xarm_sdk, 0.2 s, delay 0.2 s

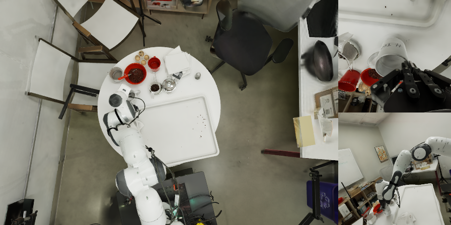R 790 83 127, 28 1 -96, -6 100 -1, 7. Camera 419 -137 1506, 14 -4 -99, -23 -97 0
arm.set_servo_cartesian([790.0, 83.3, 127.4, -179.3, 16.3, -176.4])
arm.set_gripper_position(69)

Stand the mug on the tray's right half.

arm.set_servo_cartesian([680.8, -16.8, 157.4, -179.9, 14.9, -180.4])
arm.set_gripper_position(0)
